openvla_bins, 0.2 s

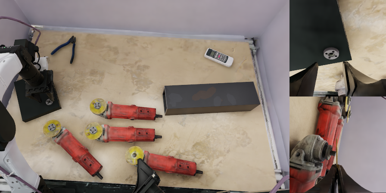R -20 230 691, -70 -51 50, -17 -56 -81, 1. L -401 5 822, -2 41 91, 99 -13 8, 46. Camera 822, 2 -41 -91

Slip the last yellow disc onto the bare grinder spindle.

129 130 133 129 130 128 0 128 128 128 128 128 128 123
